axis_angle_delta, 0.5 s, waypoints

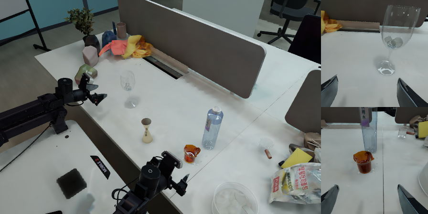R 237 -268 103, 93 12 -34, 12 -99 -2, 88. L 242 300 117, 97 -4 -25, -3 -100 2, 88. Camera -101 -564 838, 47 55 -69, 76 -65 0

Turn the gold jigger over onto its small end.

right position: -0.1 13.4 1.8; rotation: -0.14 0.20 0.97 26.5; gripper: 5.8
